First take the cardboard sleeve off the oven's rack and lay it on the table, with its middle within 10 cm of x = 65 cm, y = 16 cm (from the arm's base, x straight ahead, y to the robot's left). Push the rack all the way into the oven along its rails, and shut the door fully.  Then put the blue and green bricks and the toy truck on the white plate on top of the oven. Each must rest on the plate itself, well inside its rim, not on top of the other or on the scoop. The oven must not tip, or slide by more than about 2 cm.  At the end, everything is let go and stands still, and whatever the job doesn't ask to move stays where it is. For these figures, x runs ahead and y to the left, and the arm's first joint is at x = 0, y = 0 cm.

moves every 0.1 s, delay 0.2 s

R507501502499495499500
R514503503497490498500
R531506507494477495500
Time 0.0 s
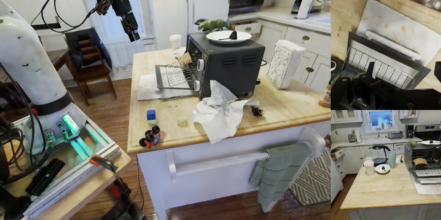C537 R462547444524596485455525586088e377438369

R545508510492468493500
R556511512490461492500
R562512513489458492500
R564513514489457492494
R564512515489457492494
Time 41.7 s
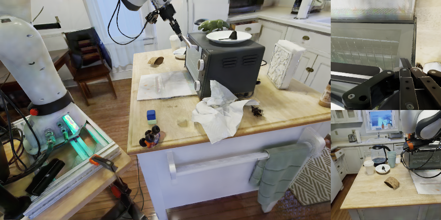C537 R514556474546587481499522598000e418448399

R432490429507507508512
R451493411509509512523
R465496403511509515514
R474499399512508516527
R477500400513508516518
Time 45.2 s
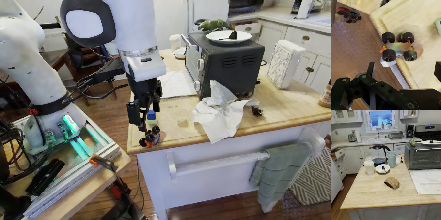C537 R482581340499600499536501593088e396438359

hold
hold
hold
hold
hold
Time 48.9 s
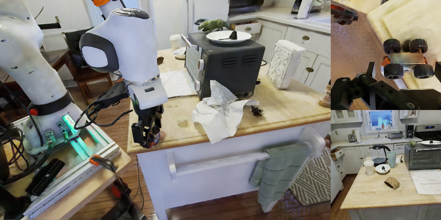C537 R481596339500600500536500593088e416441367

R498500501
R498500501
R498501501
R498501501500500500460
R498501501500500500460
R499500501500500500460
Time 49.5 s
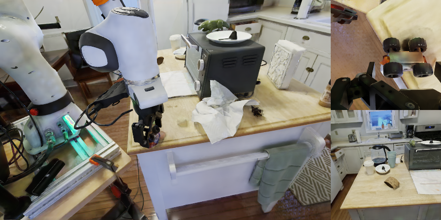C537 R481596339500600500536500593085e416441367

R500500500500500500460
R500500500500500500460
R500500500500500500460
R500500500500500500460
hold
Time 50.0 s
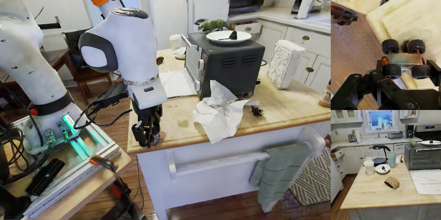C537 R481596339500600500536500593068e415441366

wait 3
R500493500
R500486500
R500467500
R499451501
R503437506501499500490
R508429510502495499490
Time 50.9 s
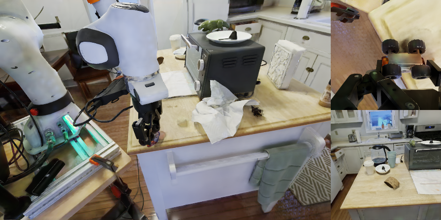C537 R481593339499600499533502594068e411440364

R517425521501486499490
R524426530501479499490
R530428537500472500490
R533430541499466501490
R536432543498464502490
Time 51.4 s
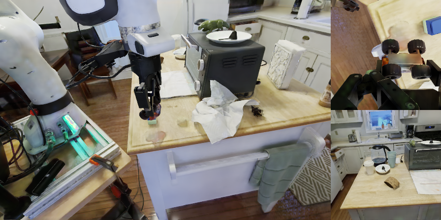C537 R487565347502600501514499599068e387438356

R537434544498463502490
R539436546499463503490
R541439548500463503490
R546446553500463503490
R551454557499463503490
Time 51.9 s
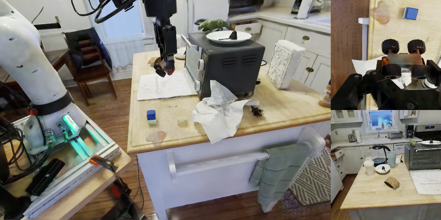C537 R499542361503600500471501596068e384439354

R557470562499464503490
R561483566498466502490
R565496569498468502490
R566503570497469502490
R567507571497470501490
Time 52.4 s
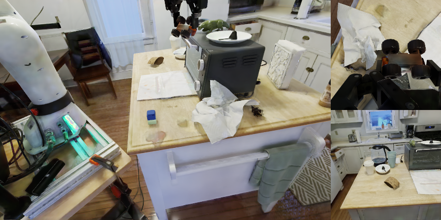C537 R515525382505600504431500573068e395438360

R568508571497471501490
R568508573498471501490
R568507574498470500490
R568507575498470500490
R567509575499470500490
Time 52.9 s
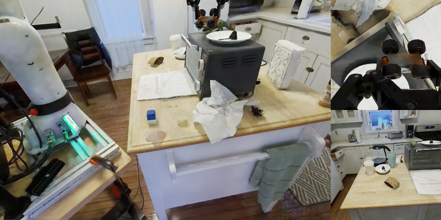C537 R538525409505600507408502539068e418443380

R565511571499472500490
R563513568499473500490
R551521555499479501490
R540529545499484501490
R526531531499490502490
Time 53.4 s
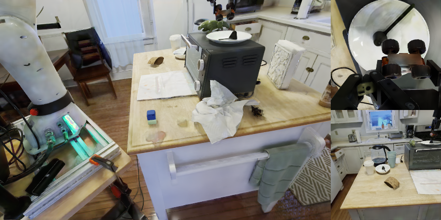C537 R556525430505599509400504509068e435454394

R515529522499494502490
R507521517500496502490
R502514515500497502490
R500509515
R500508515
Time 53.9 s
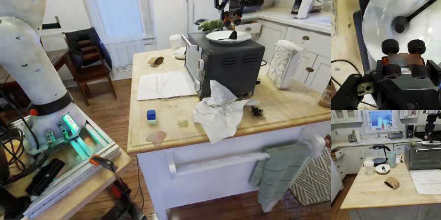C537 R564532435504600508400504499068e445464398

R499509515
R499511515
R500511513
R501509509
R501504504
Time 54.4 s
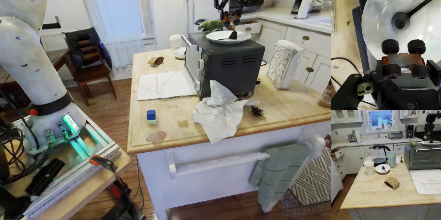C537 R564532437503600509400503498068e446465399

hold
R499497500
R499497499
R499498498
R498499498
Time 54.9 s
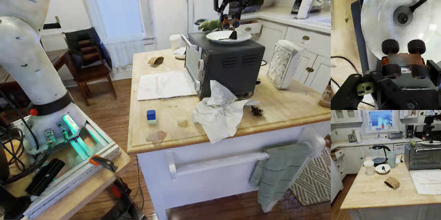C537 R564534440503600508400503497068e447467400

R498499498
R498500498
R498500498
R498500499
R498500499
R498500500
R498500500
R498500500
R498500500
R498500500
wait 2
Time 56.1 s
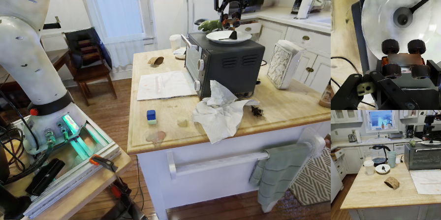C537 R564534439502600508400503497068e447467400

hold
hold
hold
hold
hold
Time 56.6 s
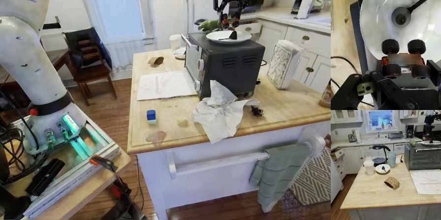C537 R563534439502600508400502497068e447466400

hold
R502504499
R502509498
R502514498501500499490
R503519497
R502518499
R501516500
R501511502
R501508503
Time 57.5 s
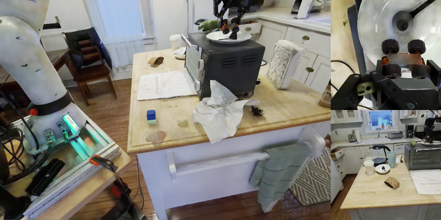C537 R564540438502600508400502498068e447466400

R501504503
R502502503
R502501503501499499514
R502501503501499499514
R502501503501499499514
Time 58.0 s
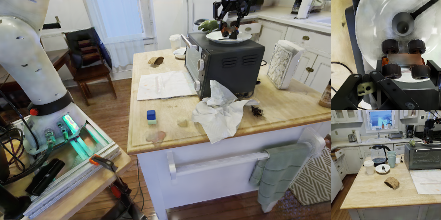C537 R564542438502600508400502498068e446466400

R502501503501499499509
R501501502
R500501502
hold
hold
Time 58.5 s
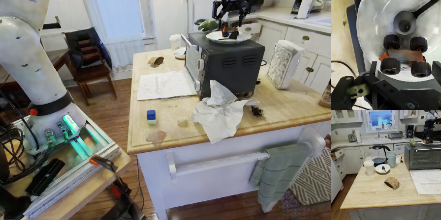C537 R564542438503600509400503497081e446466400

hold
hold
hold
hold
hold
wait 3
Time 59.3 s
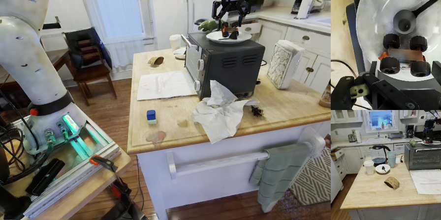C537 R564542438503600509400503497081e446466400

hold
R500494500
R500488500
R500473500
R500460499
R488456489499505502500
R477459479498509502500
R456475462496517503500
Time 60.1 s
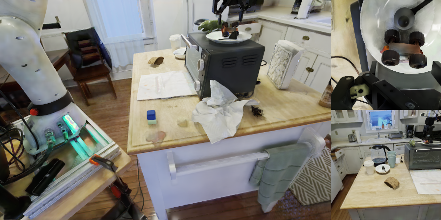C537 R564534439504599511400505497081e444463398

R438490449495523504500
R425501441495527505500
R418505439495529504500
R415507439496529503500
R414507440496529502500
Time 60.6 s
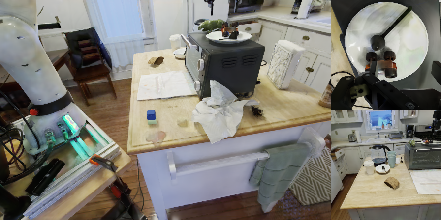C537 R548527423502600506402501520081e430450389

R415508441497530502500
R417510441497531501500
R421517442498532500500
R425524443498534500500
R431535445499535499493
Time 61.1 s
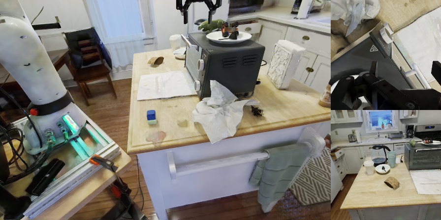C537 R520530401499600501415499552081e407439373

R436543447499536499493
R442551450499537498490
R445555453499538498495
R448557455499538498489
R450557456499538498494
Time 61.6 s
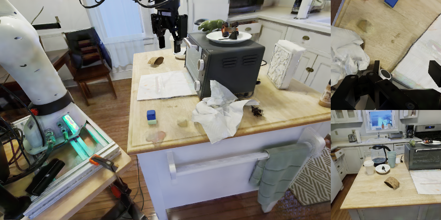C537 R495548382498600500443498582069e389438360

R459554461499533498493
R467551466499529498500
R481547476499520498500
R492544483498514498500
R501535487498509499500
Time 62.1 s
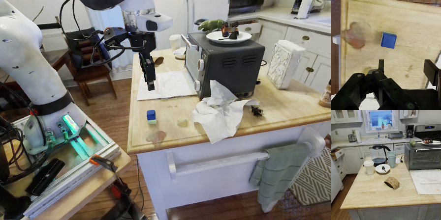C537 R479568371499600501474498596062e382438358

R506528487497507500500
R509517487497506501500
R510509487497506501500
R511503488498505501500
R511500489498505500500
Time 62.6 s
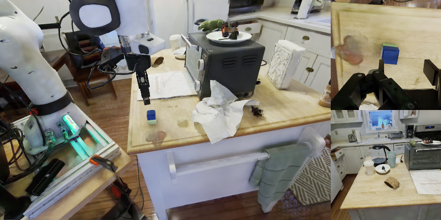C537 R476580370500600502479498598062e387438360

R511499489498505500500
R511499489498505500500
R510499490498504500500
R508500493498502501500
R504501497
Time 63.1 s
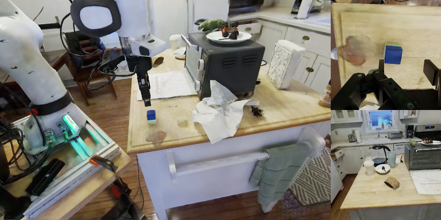C537 R477580369501600501482499598062e389437360

hold
hold
R498499501
R498498501
R498498500
